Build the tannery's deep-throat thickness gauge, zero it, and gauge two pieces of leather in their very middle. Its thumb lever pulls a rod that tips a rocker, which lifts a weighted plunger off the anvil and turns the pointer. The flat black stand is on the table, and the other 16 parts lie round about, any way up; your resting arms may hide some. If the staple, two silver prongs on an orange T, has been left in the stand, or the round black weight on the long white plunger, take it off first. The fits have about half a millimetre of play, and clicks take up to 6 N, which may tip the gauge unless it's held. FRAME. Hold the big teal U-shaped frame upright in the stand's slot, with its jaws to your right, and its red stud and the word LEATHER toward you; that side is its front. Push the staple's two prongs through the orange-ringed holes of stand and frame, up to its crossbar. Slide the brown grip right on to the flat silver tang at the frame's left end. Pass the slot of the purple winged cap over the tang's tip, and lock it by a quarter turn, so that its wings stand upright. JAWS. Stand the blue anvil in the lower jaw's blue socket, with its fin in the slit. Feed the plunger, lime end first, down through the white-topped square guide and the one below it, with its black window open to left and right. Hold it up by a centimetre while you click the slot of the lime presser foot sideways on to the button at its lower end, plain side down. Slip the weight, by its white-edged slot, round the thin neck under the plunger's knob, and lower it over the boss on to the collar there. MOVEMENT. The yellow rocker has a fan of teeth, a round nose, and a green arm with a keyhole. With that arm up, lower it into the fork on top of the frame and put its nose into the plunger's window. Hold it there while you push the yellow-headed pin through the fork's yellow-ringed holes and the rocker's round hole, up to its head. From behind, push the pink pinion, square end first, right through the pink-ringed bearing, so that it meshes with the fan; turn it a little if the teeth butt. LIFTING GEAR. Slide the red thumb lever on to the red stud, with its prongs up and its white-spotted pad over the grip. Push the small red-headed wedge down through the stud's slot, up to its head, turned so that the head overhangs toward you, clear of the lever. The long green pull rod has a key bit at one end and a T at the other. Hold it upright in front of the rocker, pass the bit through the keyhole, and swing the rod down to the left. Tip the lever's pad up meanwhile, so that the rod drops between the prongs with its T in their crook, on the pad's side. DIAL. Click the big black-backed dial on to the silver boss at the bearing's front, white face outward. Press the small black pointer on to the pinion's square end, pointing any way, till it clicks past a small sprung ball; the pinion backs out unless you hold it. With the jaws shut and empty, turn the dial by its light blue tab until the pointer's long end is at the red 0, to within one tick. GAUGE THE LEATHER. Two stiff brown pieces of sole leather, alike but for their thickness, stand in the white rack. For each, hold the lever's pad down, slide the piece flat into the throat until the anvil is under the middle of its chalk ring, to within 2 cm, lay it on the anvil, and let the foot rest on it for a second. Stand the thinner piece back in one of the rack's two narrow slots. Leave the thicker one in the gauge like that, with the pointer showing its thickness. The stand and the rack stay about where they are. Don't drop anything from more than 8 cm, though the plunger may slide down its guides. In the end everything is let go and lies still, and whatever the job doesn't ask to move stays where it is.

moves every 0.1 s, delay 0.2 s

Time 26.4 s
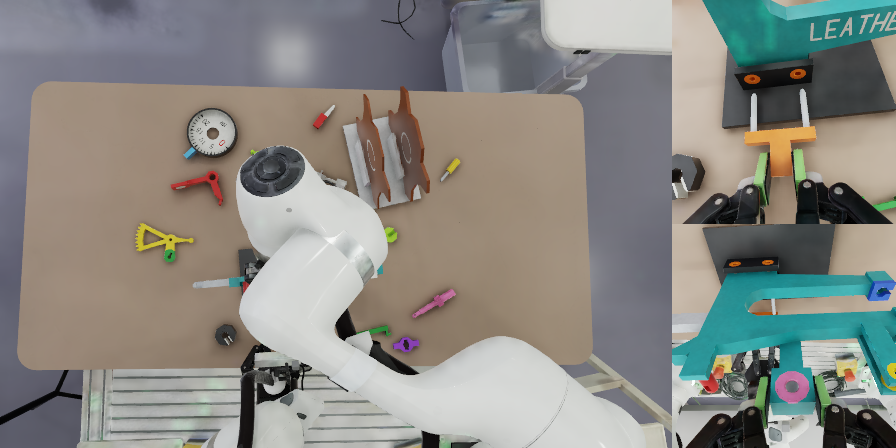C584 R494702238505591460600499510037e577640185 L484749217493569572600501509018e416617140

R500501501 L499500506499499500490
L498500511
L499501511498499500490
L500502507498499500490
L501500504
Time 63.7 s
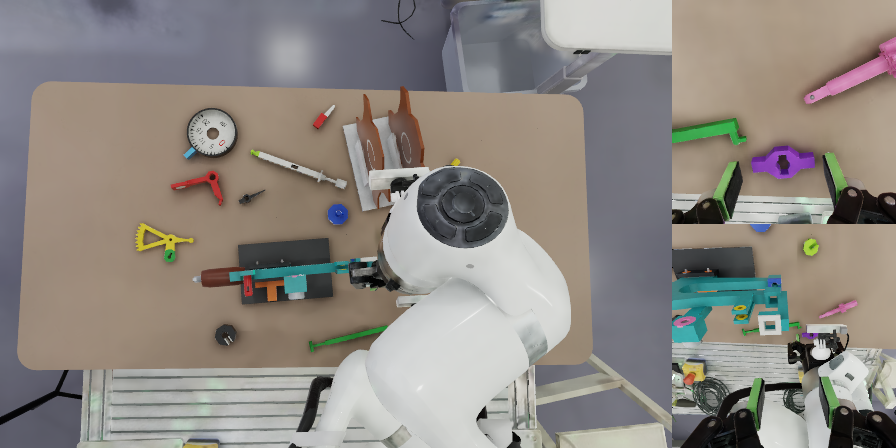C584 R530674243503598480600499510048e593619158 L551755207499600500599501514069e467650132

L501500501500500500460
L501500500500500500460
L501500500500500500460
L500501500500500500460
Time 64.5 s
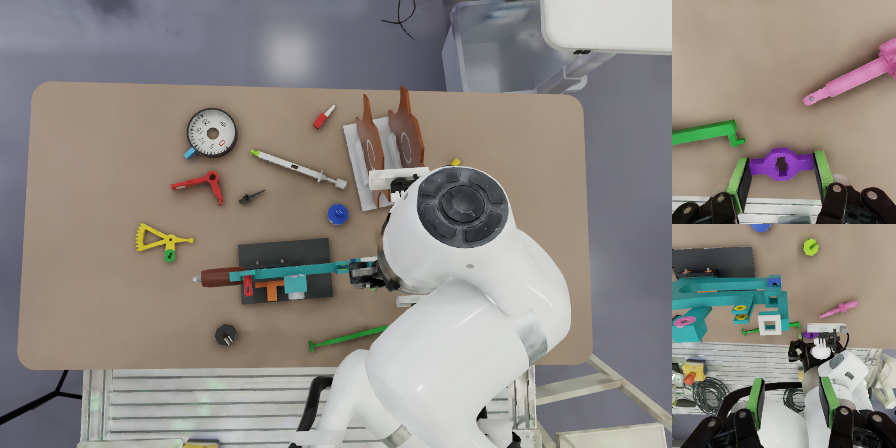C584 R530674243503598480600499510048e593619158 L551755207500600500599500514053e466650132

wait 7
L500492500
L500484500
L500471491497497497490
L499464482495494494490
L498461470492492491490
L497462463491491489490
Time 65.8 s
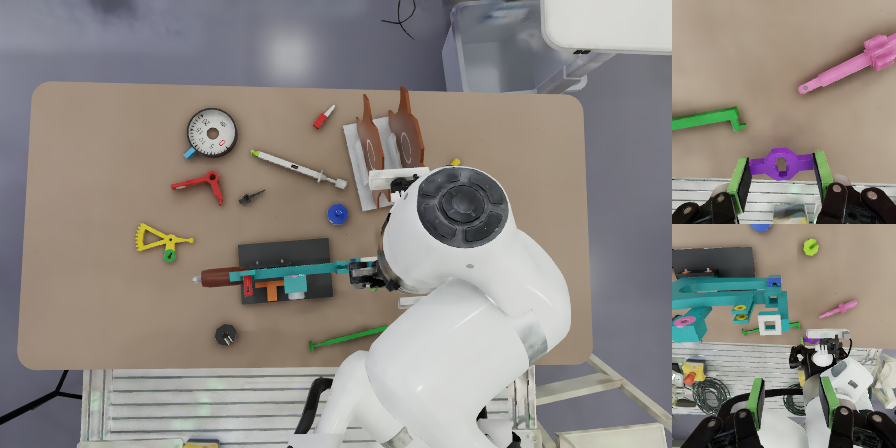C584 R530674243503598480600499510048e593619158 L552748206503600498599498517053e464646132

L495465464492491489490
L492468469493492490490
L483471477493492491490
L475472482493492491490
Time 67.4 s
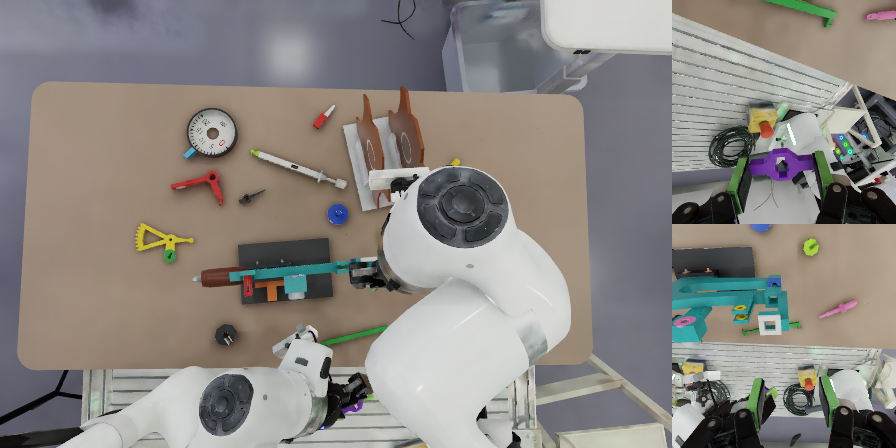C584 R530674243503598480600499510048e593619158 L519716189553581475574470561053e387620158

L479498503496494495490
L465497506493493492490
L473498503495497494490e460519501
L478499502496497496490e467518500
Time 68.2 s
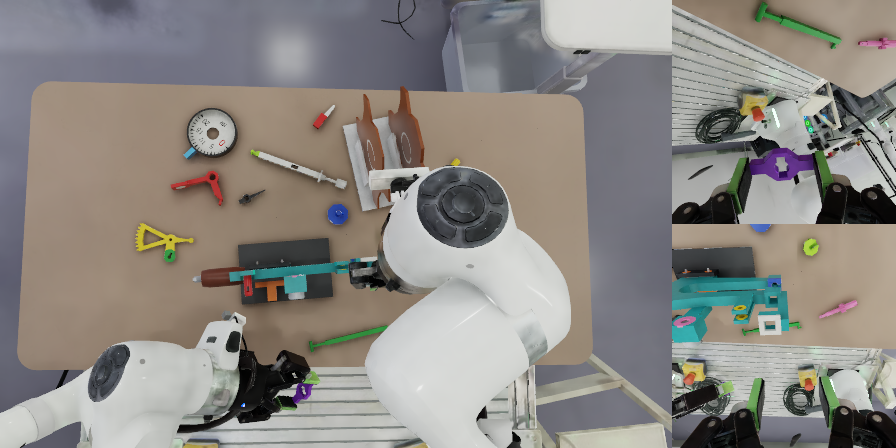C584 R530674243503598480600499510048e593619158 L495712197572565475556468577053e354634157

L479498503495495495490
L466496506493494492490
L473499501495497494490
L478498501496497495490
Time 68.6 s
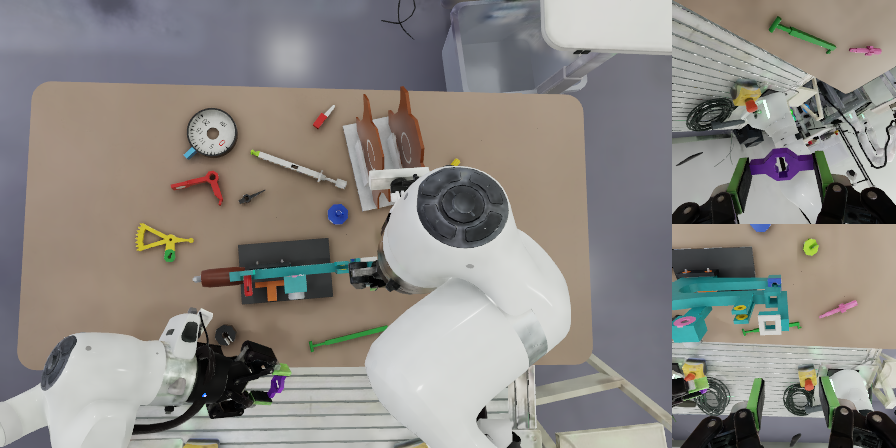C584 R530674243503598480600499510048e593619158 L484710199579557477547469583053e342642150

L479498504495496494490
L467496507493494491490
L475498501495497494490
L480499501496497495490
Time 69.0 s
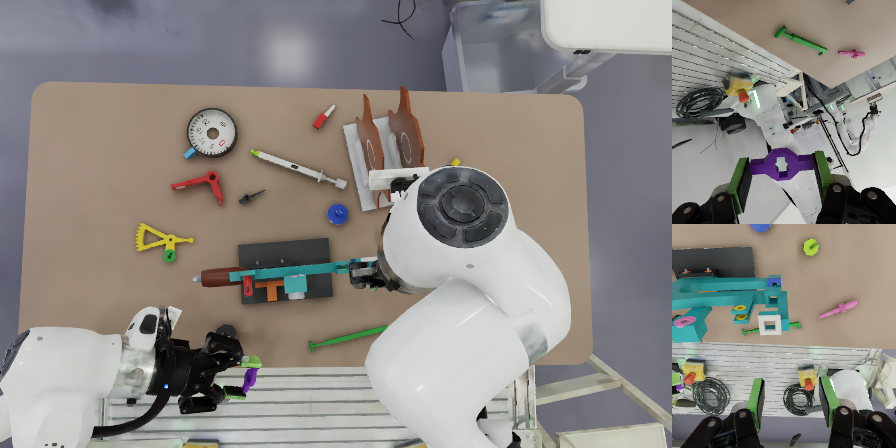C584 R530674243503598480600499510048e593619158 L473709203585548479537471588053e334649140

L480498507495496494490e489518485
L469497511493494491490
L476498503496497494490
L481501504496498495490
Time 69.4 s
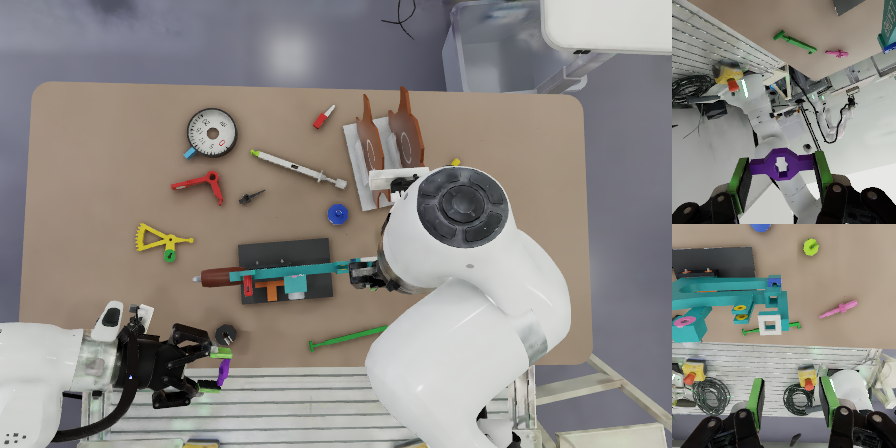C584 R530674243503598480600499510048e593619158 L462708207591539484528475593053e328656131

L482501511494496494490
L471500517493494491490
L480499507496497494490
L486502508496498494490
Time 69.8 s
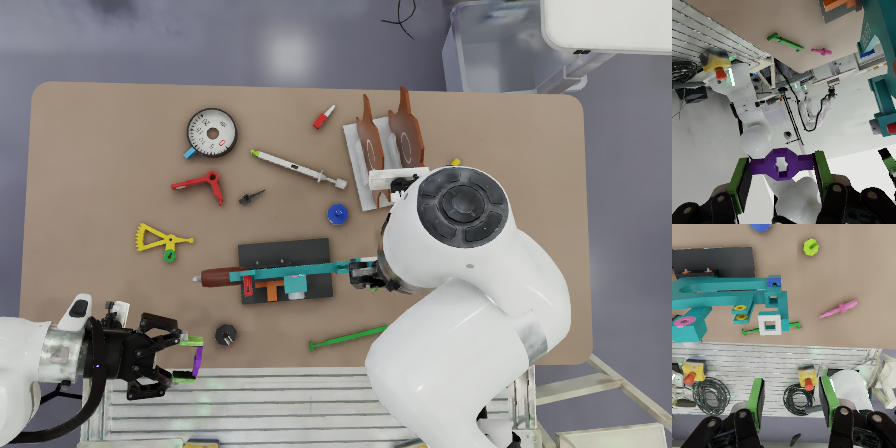C584 R530674243503598480600499510048e593619158 L454708211594532488520478596053e326661124

L487505518495496494490
L482506523494495492490
L488508523494496492490e491519514
L496510526494495491490
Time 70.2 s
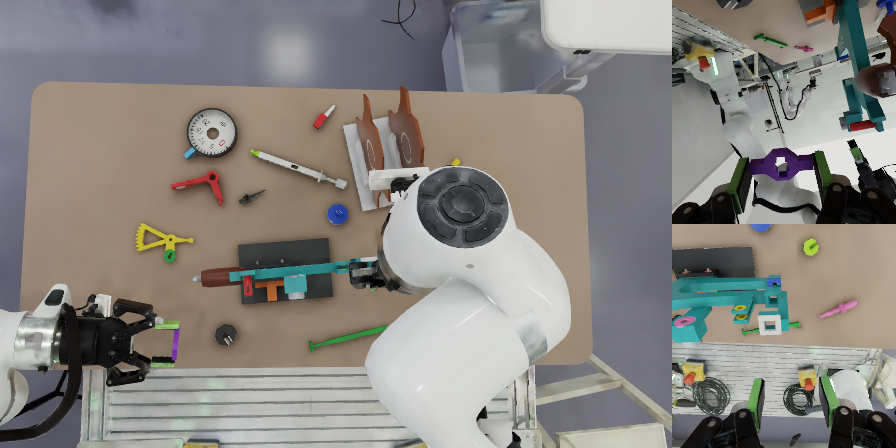C584 R530674243503598480600499510048e593619158 L444709219597522494510484598053e324666123

L501511525495496493490
L504511525495496493490
L502512525494495493490
L502513525495495492490
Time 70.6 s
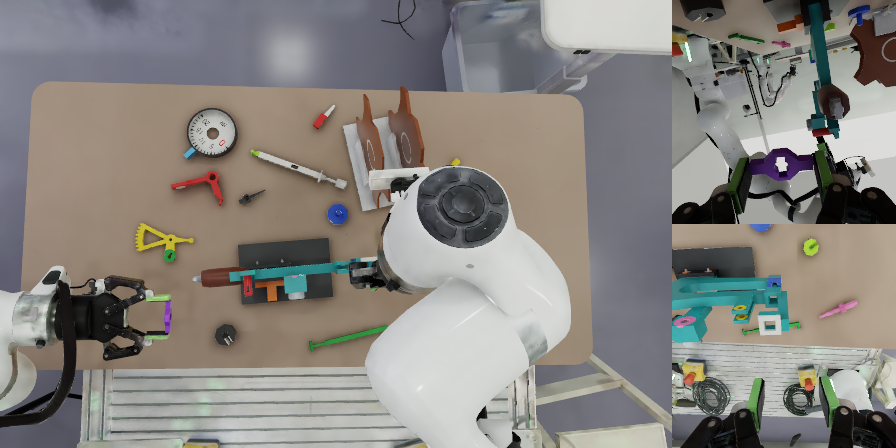C584 R530674243503598480600499510048e593619158 L442713230599512500501491600053e321674130

L505509515497498495490
L507506512497499496490
L508505510497498497490
L509506510498498496490
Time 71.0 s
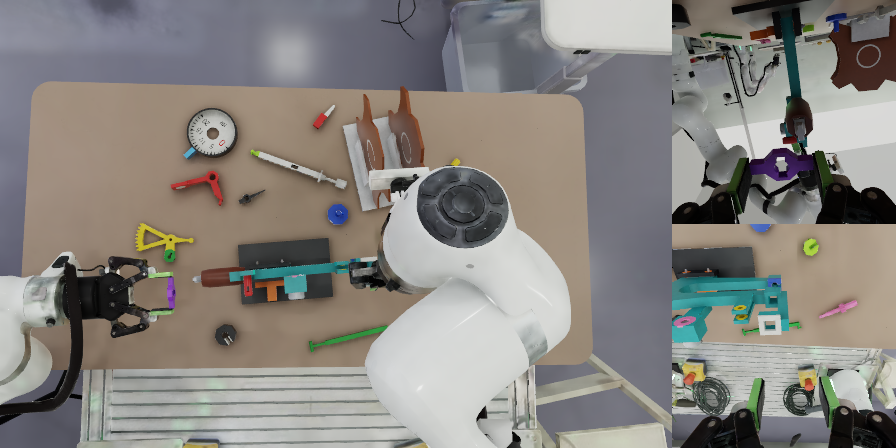C584 R530674243503598480600499510048e593619158 L442717239600505506494497600053e320680137

L509505507498499497490
L507504506498500498490
L507503503
L510501500
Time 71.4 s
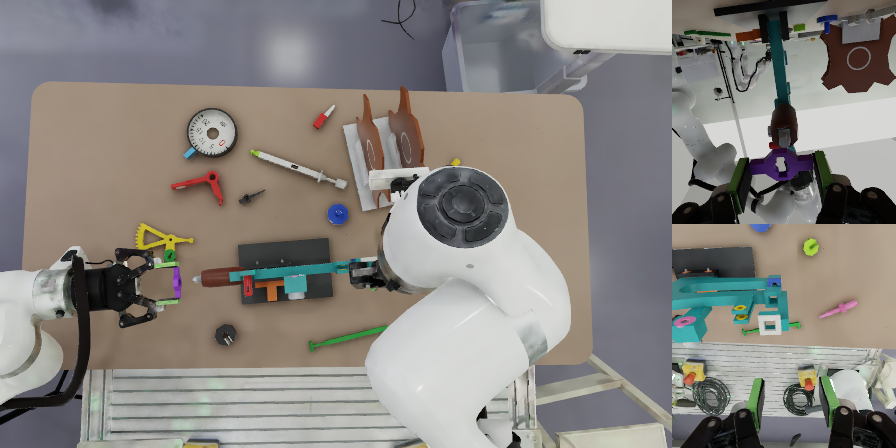C584 R530674243503598480600499510048e593619158 L443719243600502509491499600053e319683141

L511501498
L511501498
L508501498
L506501498
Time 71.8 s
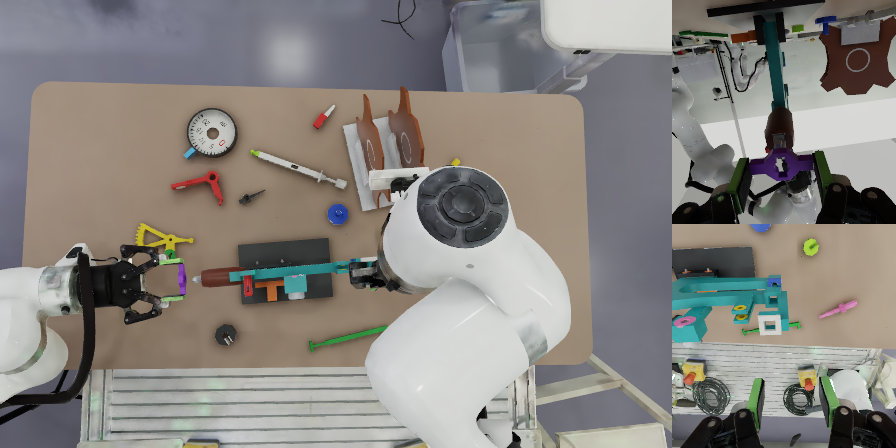C584 R530674243503598480600499510048e593619158 L446719244600502509491500600053e320683143

L504501498
L503501497
L503501497
L503501497
L503500498
hold
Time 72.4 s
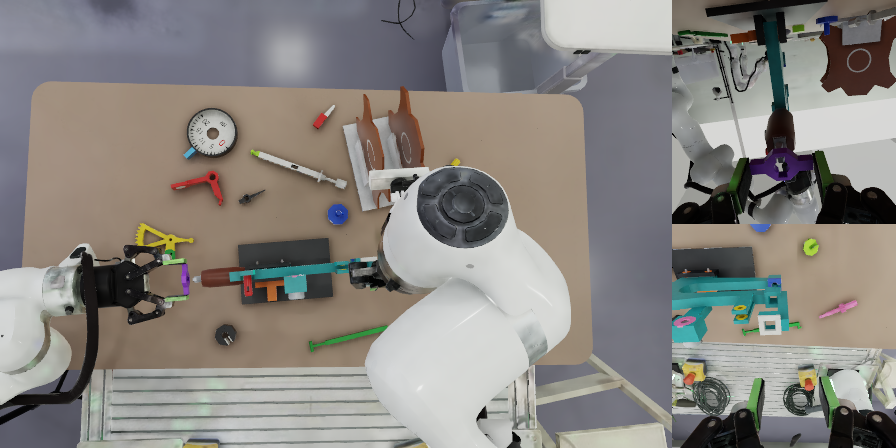C584 R530674243503598480600499510048e593619158 L447719243600502508492500600053e320684144

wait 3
L504500500500500499490
L508499501501500498490
L510500501
L509501501
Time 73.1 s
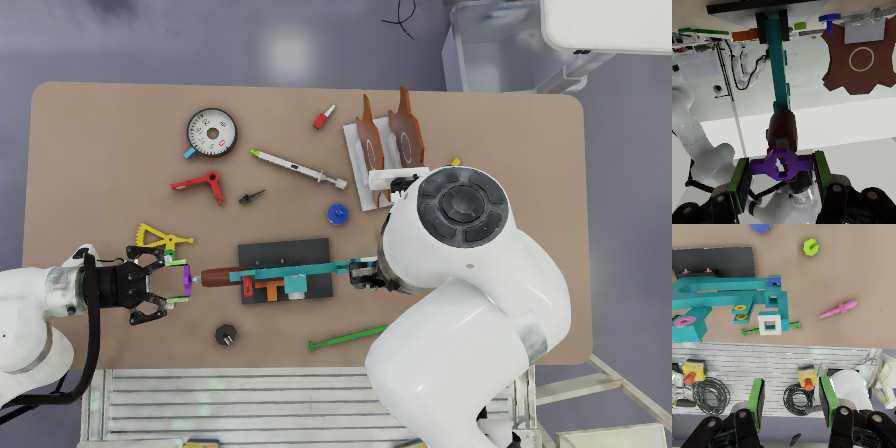C584 R530674243503598480600499510048e593619158 L449719243600500508492499600053e320685145

L504500500
L504500500
L506500500
L506500500
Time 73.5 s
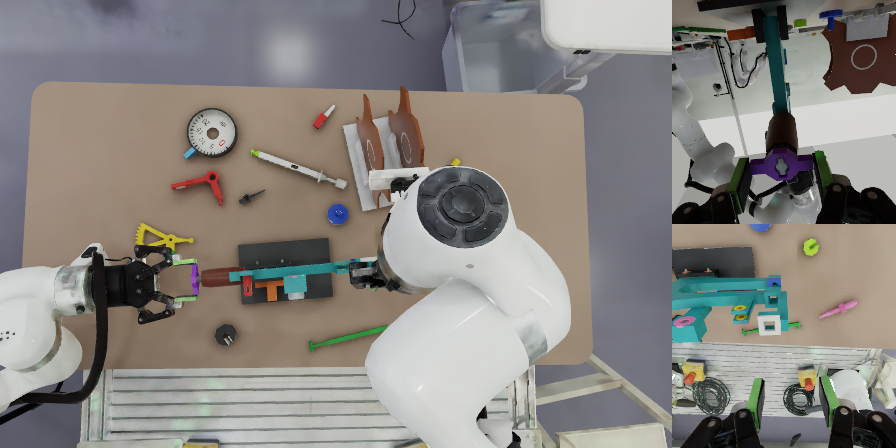C584 R530674243503598480600499510048e593619158 L451719244600500508492499600053e320687147

L505500501
L503500501499500500490e502494503
L502499500495500500490e502491503
L501500500493500500490
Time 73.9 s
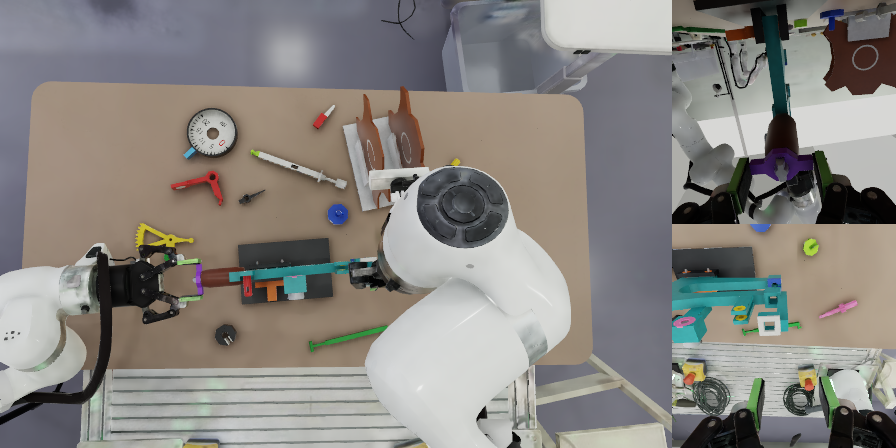C584 R530674243503598480600499510048e593619158 L453719244600499508492500600053e320687148

L500500500489500500490
L500500499486500499490
L501501499484500499490
L501500499482500499490
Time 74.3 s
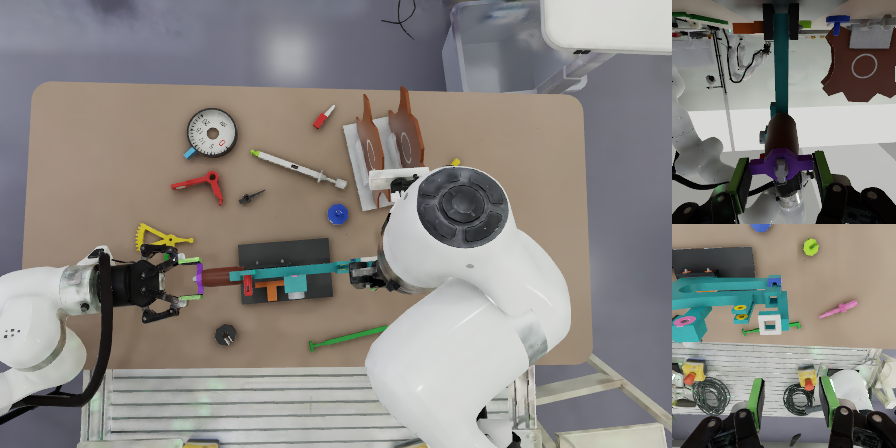C584 R530674243503598480600499510048e593619158 L454719244600499509491516598053e321684149

L500500500482501499490
L500500499482501499490
L500500500481501499490
L501500500481500499490
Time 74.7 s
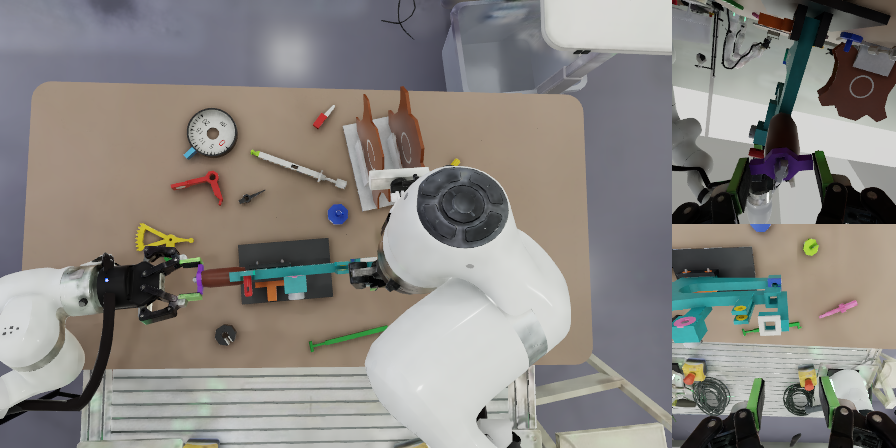C584 R530674243503598480600499510048e593619158 L453719244600499509493542590053e322679150

L500500500482500499490
L501500500482500499490
L500500499481501499490
L500500499481501499490
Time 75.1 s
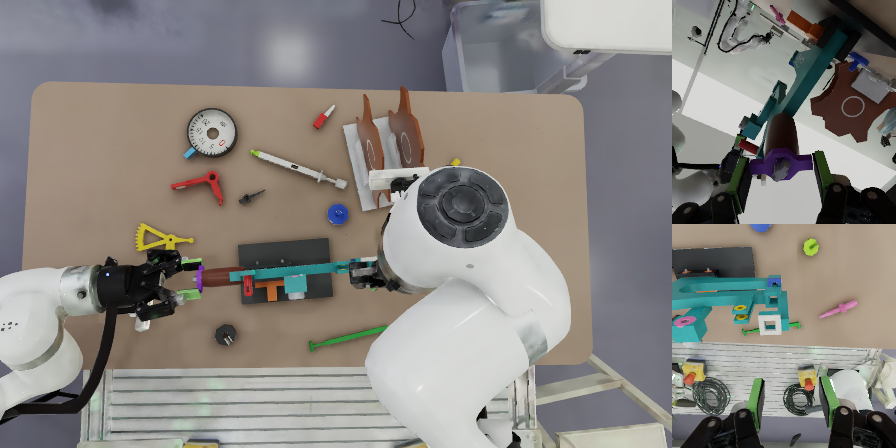C584 R530674243503598480600499510048e593619158 L453719244600499509494566575053e323674151

L500500500482500499490
L501500500482500499490
L501500499482500499490
L500500499481501499490
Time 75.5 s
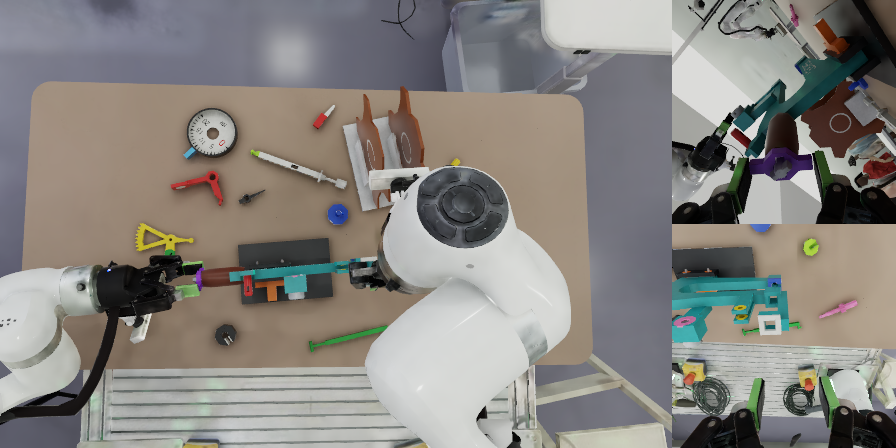C584 R530674243503598480600499510048e593619158 L453719244600499510496584554053e325669152

L500500499481501499490
L500500500482501499490
L501500500482500499490
L501500499482500499490
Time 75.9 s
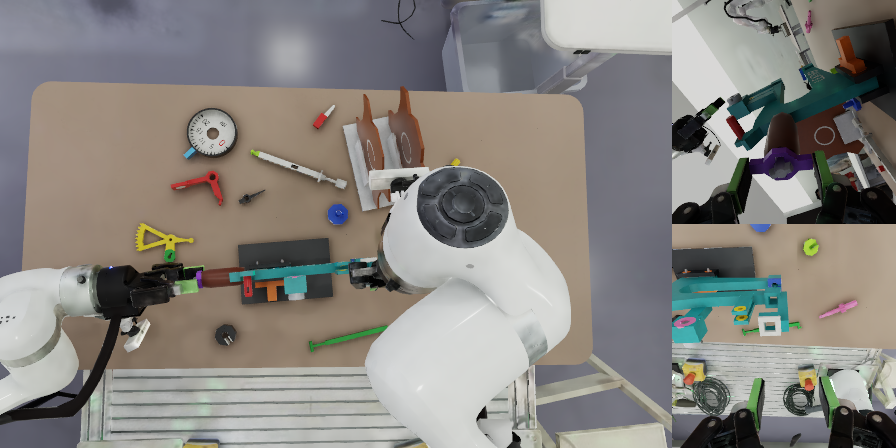C584 R530674243503598480600499510048e593619158 L453719244600500509498596528053e327665153

L500500499485500499490e503494501
L500500499488501499490e502495501
L500500499491500499490
L500500499494500500490
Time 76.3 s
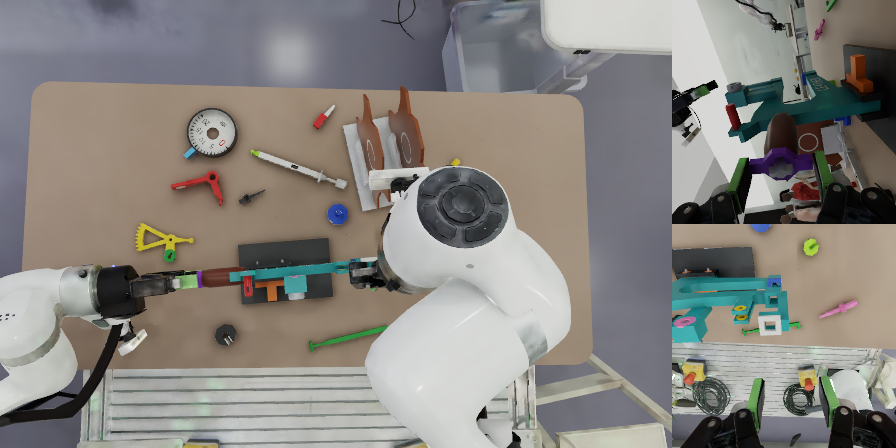C584 R530674243503598480600499510048e593619158 L453719244600500510499600508053e329662153

L500500499497500500490
hold
hold
hold
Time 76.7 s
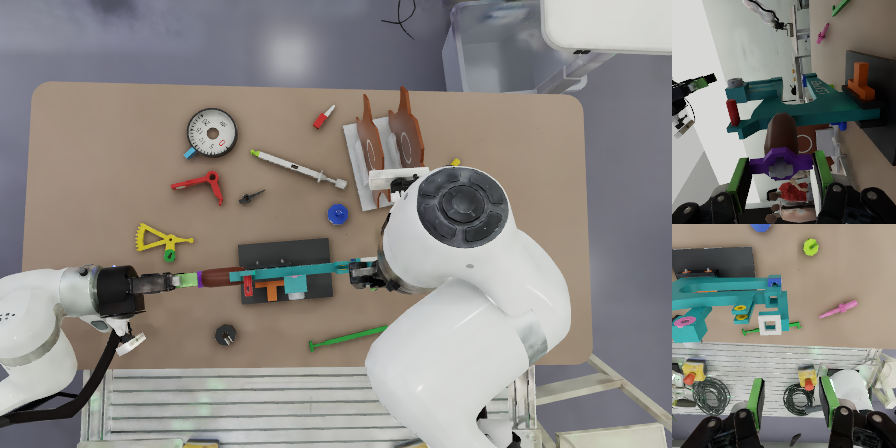C584 R530674243503598480600499510048e593619158 L453719244599500510500600501053e329661153

L500500500500501500514
L500500500500501500511
L500500500500501500511
L500501500499500501505
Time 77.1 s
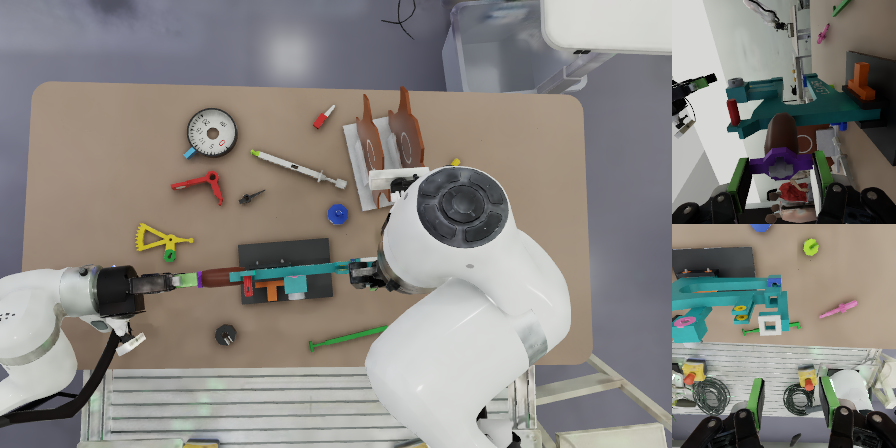C584 R530674243503598480600499510048e593619158 L453719244600499510501600501058e329661154

hold
hold
hold
hold
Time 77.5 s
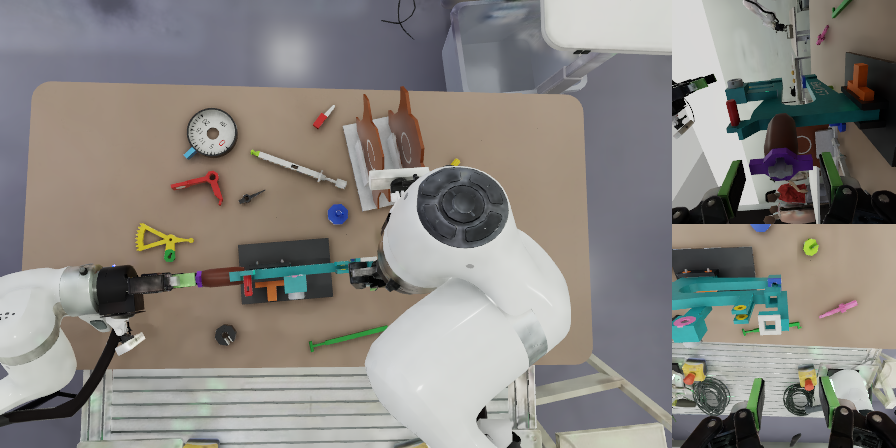C584 R530674243503598480600499510048e593619158 L453719244600500509500600500064e329660153

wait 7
R500494492 L491500499
R499488484 L482500498
R500481474 L480500502502502501500
R501479471 L485501507502503502500
R501484476 L502501516504507504500
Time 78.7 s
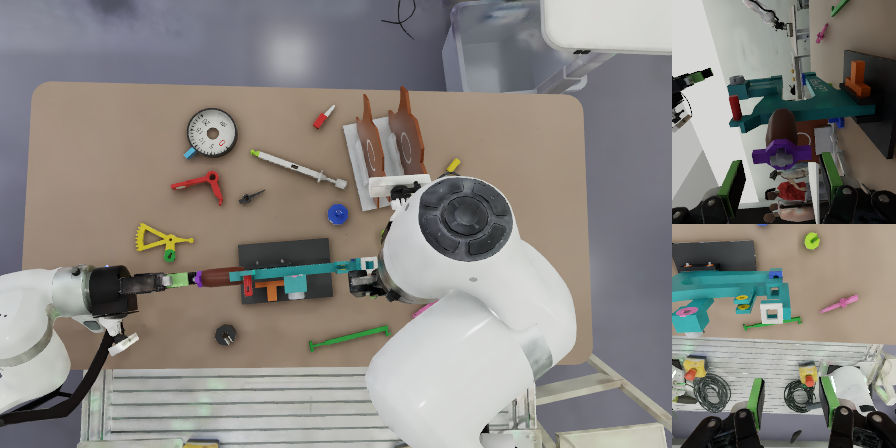C584 R530670238503598480600499510048e593618154 L448719244600500510499600501064e330659153

R501488482 L513502520506510506500
R501496492 L521503524508512508500
R501500497 L521503526510513509500
L519503524510514509493
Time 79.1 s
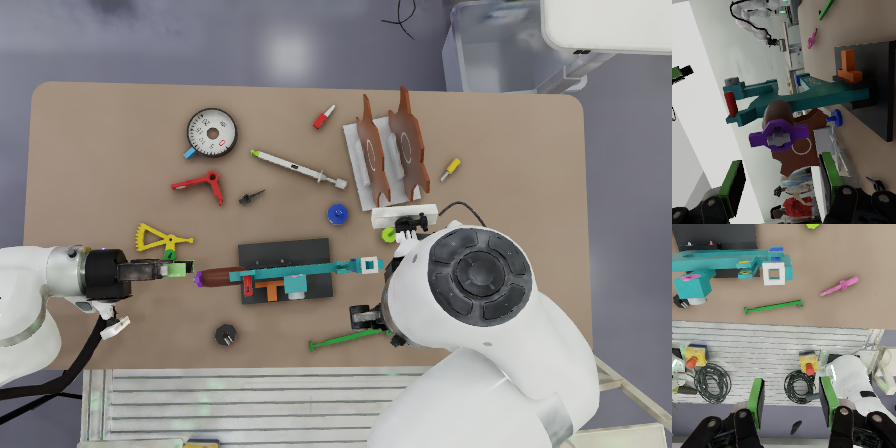C584 R530664230503598480600499510048e592616147 L450719250600507500493599509064e333657159

L517503524510514509493
L517503522510514509495
L517503522510514509500
L516503521510514509500
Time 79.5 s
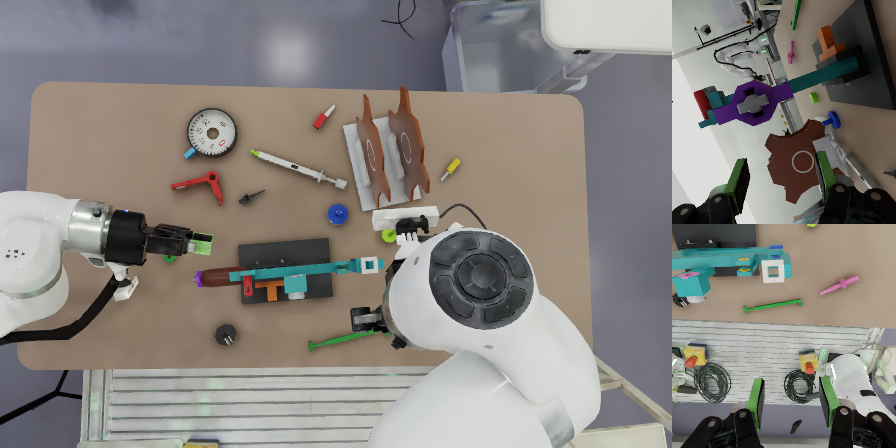C584 R530664230503598480600499510048e592616146 L459720260596521483484595526057e343656175

L515504520510514508500
L515505518511514508500
L516505518511514508500
L517504517511514508500
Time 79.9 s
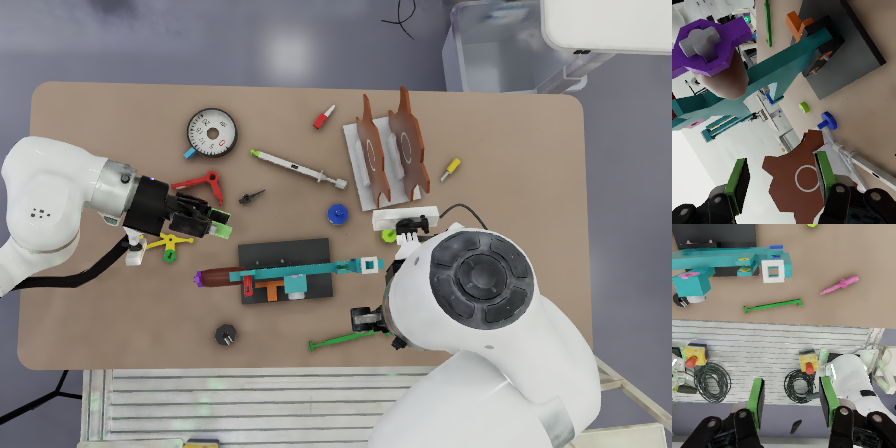C584 R530664230503598480600499510048e592616146 L467721269587538468480586547057e357657189

L517505516510514507500
L516506515510515507500
L516507514511515507500
L517507513511514507500
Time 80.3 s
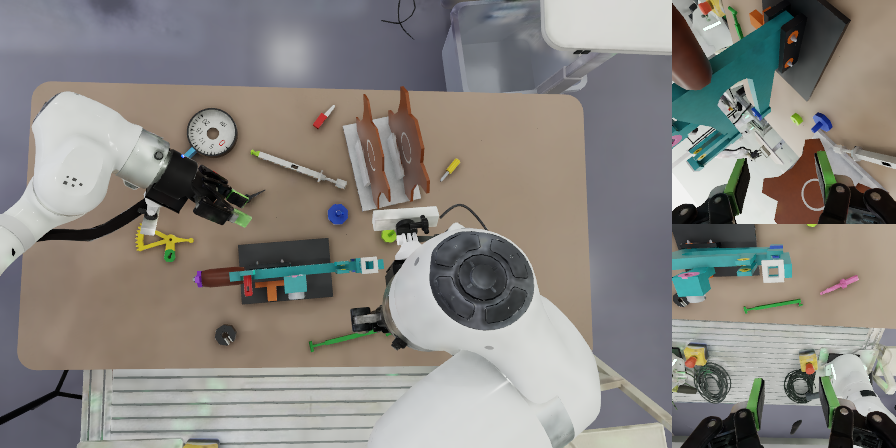C584 R530664230503598480600499510048e592616146 L475722275575552459483575564057e370660198

L518507511511514507500
L516508509511515507500
L517509509511515506500
L518509507511515506500
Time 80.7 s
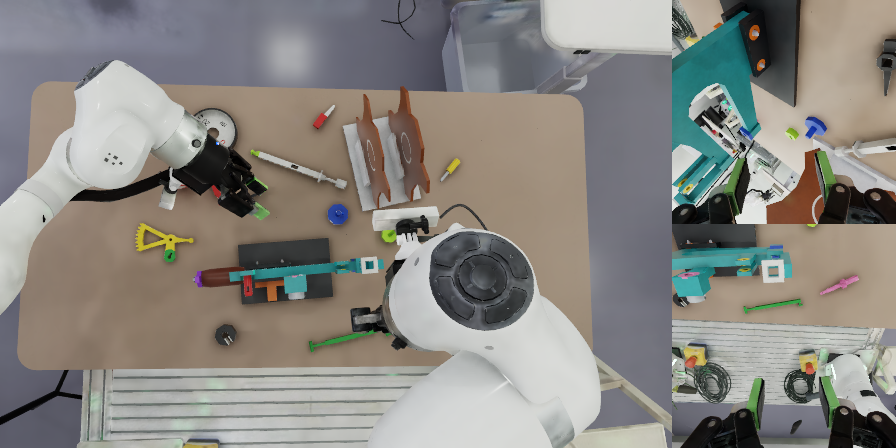C584 R530664230503598480600499510048e592616146 L482725279559566455492561579057e385664205

L517509506511514506500
L516509505511514506500
L516509503511514506500
L516510502511515506500
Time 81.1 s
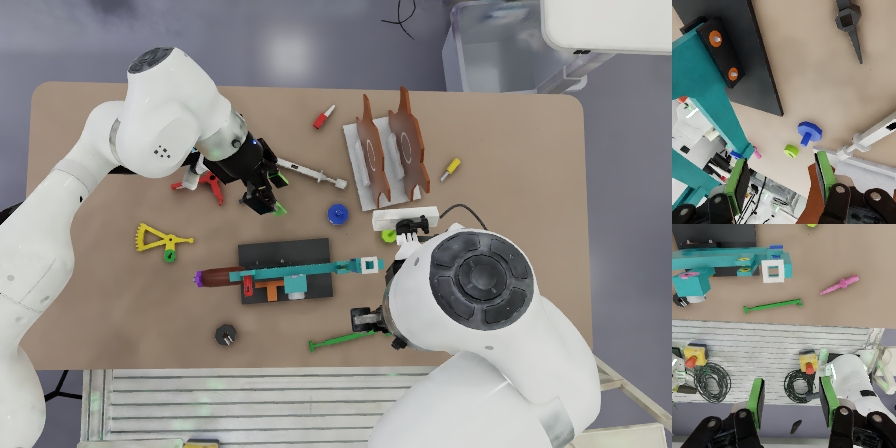C584 R530664230503598480600499510048e592616146 L490728280546577455504549587057e398667208

L517510501511515506500
L515509500512514506500
L515510499512514505500
L513510498512515505500
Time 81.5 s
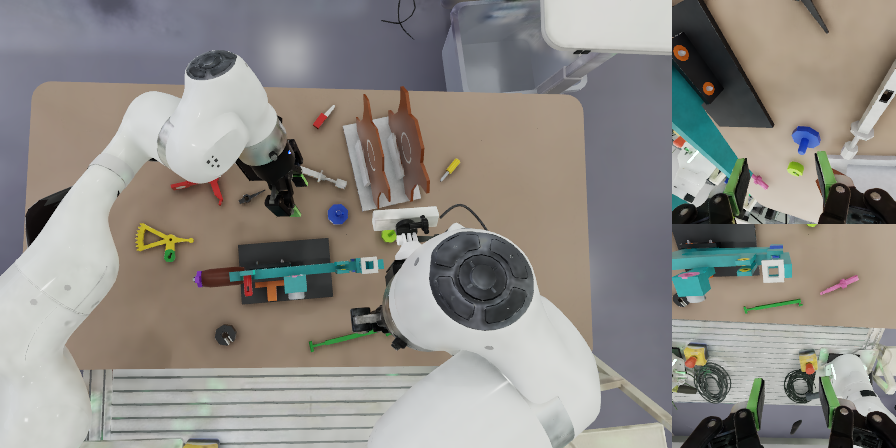C584 R530664230503598480600499510048e592616146 L498733280528588461522533592057e411669207

L514510498511515505500
L515510497512514505500
L515510497512514505500
L513510497513514505500
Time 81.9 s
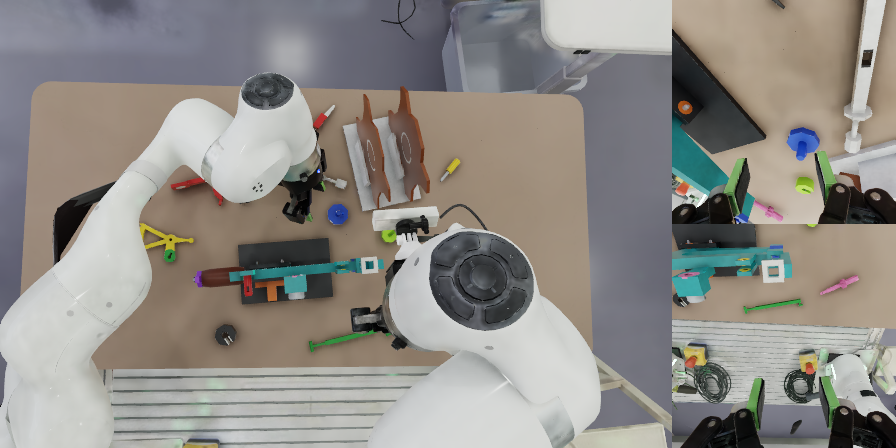C584 R530664230503598480600499510048e592616146 L504736279517594470538522590057e417668206

L513509498512513505500
L508506498507508503500
L505505499506507502500
L504505502507508502500
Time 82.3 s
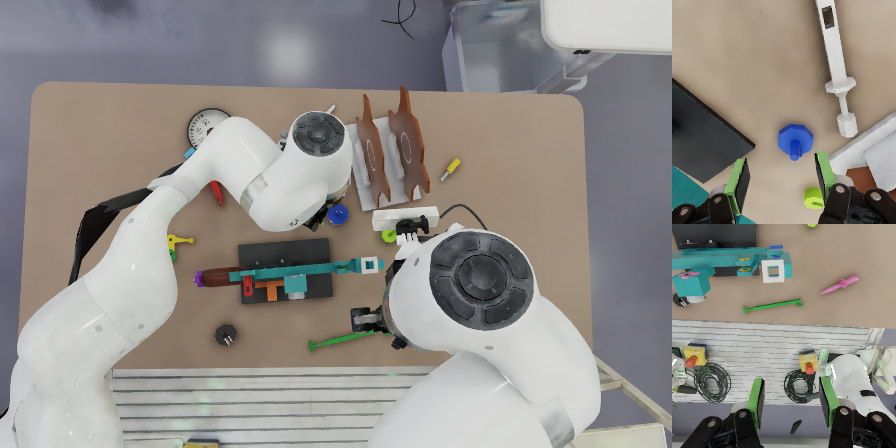C584 R530664230503598480600499510048e592616146 L511740277506599485555510583057e421664204

L507505498507507503500
L506503498505504502500
L503502501504504502500
L501503501504505502500
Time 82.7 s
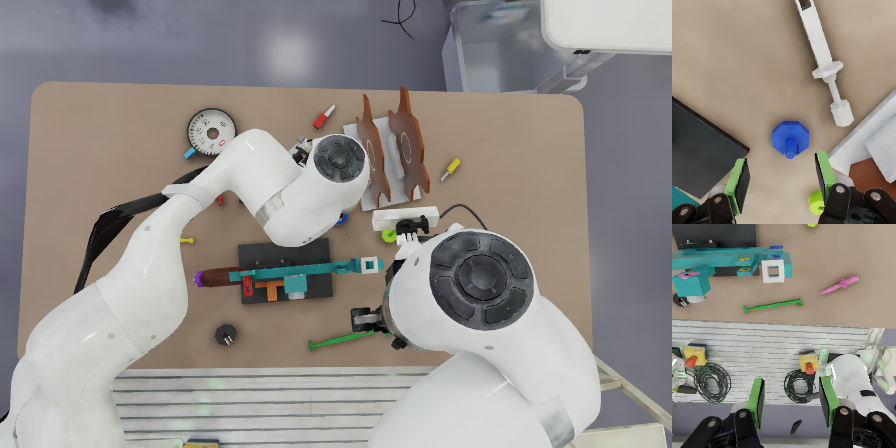C584 R530664230503598480600499510048e592616146 L514742276503600492562505578057e422663203

L505503499505505502500
L504502500504503501500
L501502500503503501500
L500502502503503501500
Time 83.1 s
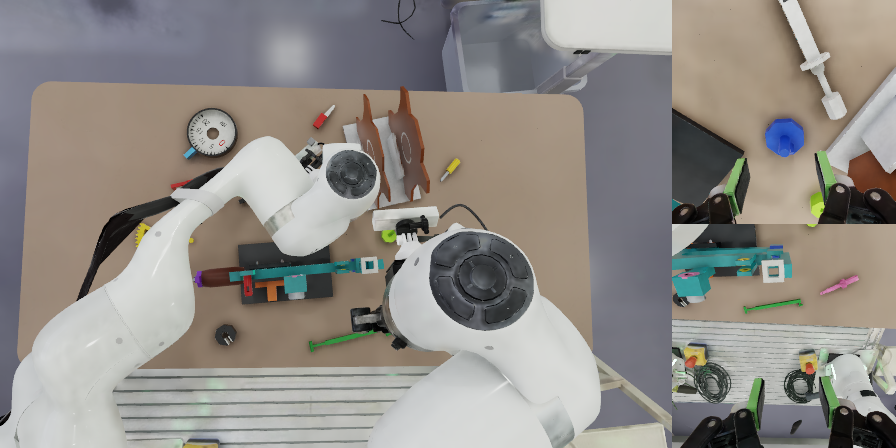C584 R530664230503598480600499510048e592616146 L516743276501600497567501574057e423662202

L500501501502502501500
hold
L498499501
hold
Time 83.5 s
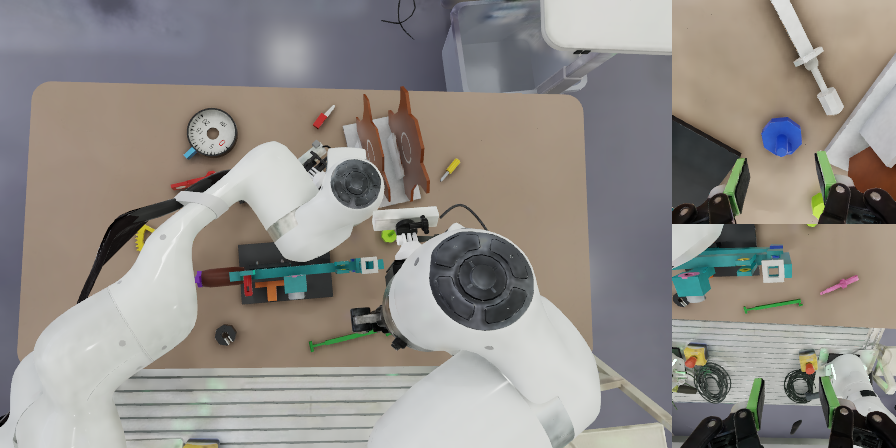C584 R530664230503598480600499510048e592616146 L516744276500600499569500572057e423662202

hold
hold
hold
hold
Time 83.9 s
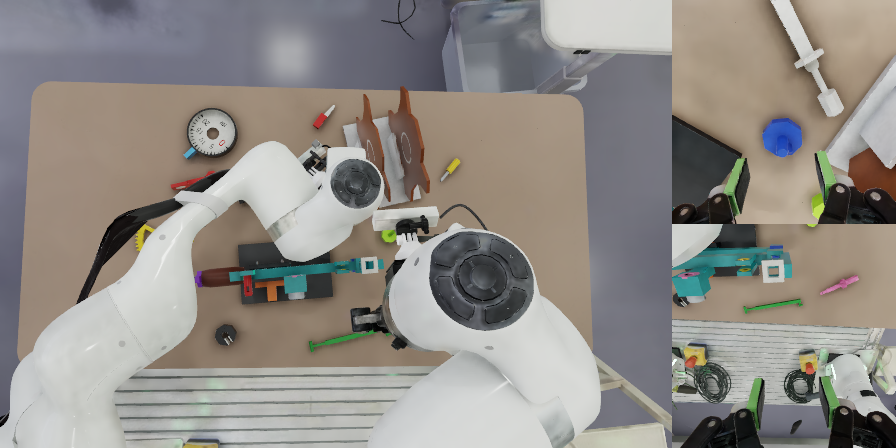C584 R530664230503598480600499510048e592616146 L516744276500600500569500572057e423662202

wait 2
L500508501
L500516501
L501516500
L501512500
L500508501
L500509501
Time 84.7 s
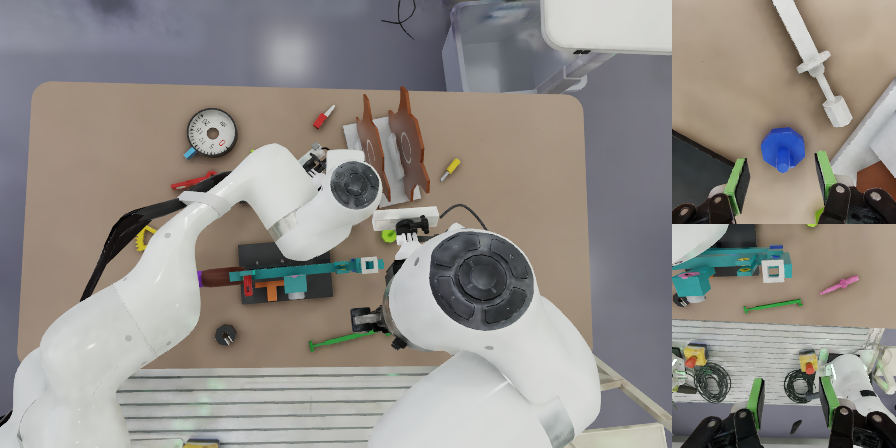C584 R530664230503598480600499510048e592616146 L516749276500600499569501572057e423663202

L501510501
L501505500
L501504500
L501506500
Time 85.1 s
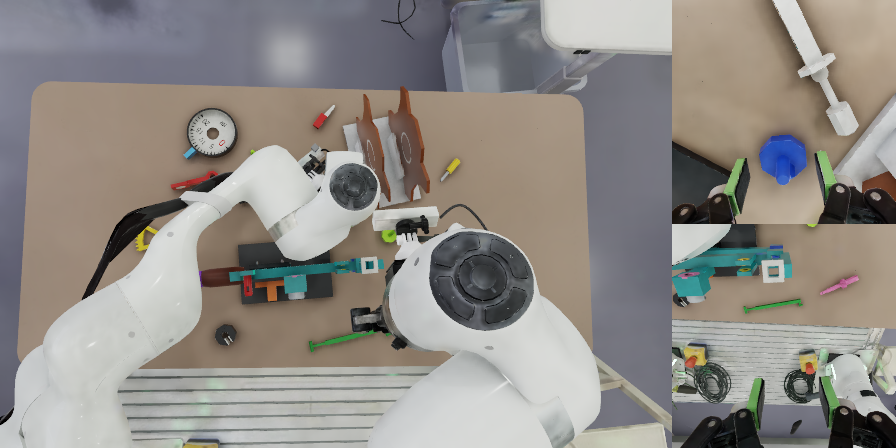C584 R530664230503598480600499510048e592616146 L516752276499600499569501572057e423664203

L501508501
L501507501
L501503501
hold
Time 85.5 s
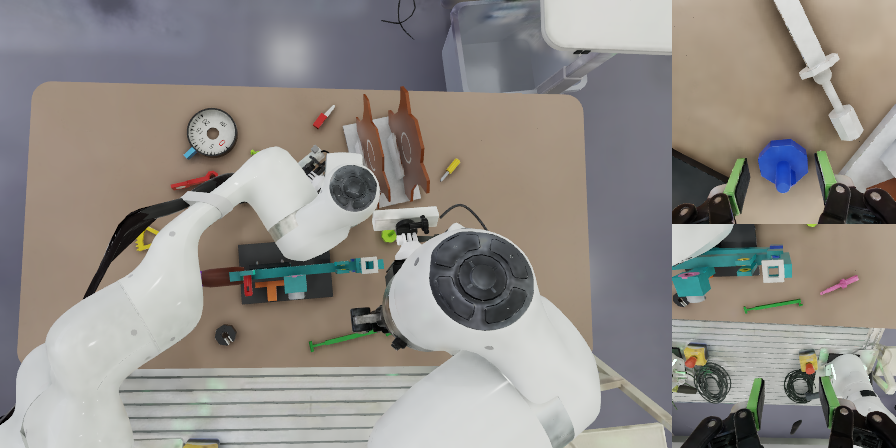C584 R530664230503598480600499510048e592616146 L516755276499600499569501572057e423665203

L501500500500500500460
L501500500500500500460
L501500500500500500460
L500500501500500500460
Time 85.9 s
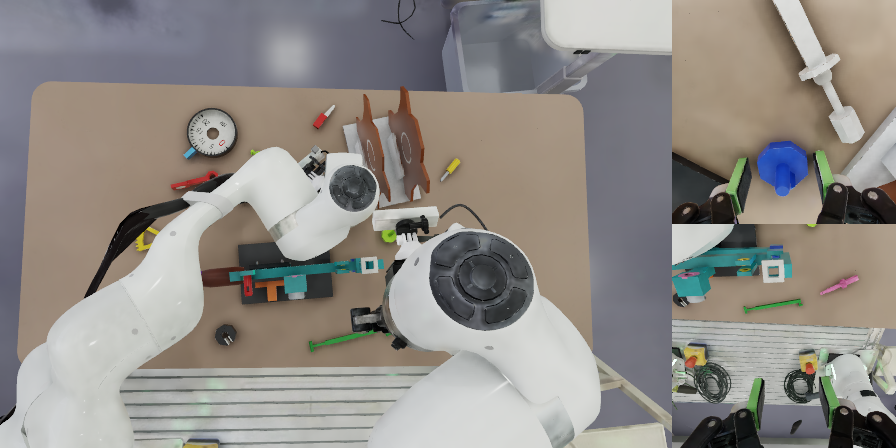C584 R530664230503598480600499510048e592616146 L516755276500600499569501572050e423665203

L500500500500500500460
L500500500500500500460
L500500500500500500460
hold
